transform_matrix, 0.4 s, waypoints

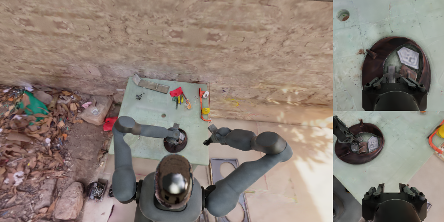R 435 -250 127, 19 17 -97, 68 -73 0, 39. L 475 -7 16, 25 -6 -97, -24 -97 0, 17. Camera -87 25 1430, 51 4 -86, 10 -99 2
right matrix: 0.710 0.679 0.187 0.435 0.656 -0.735 0.174 -0.250 0.256 0.000 -0.967 0.127; gripper: 0.039
left matrix: 0.938 -0.236 0.253 0.475 -0.229 -0.972 -0.060 -0.007 0.260 -0.001 -0.966 0.016; gripper: 0.017

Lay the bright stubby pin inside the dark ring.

right matrix: 0.710 0.678 0.188 0.435 0.656 -0.735 0.173 -0.250 0.256 0.001 -0.967 0.127; gripper: 0.038
left matrix: 0.940 -0.234 0.249 0.471 -0.226 -0.972 -0.061 -0.006 0.256 0.001 -0.967 0.014; gripper: 0.029
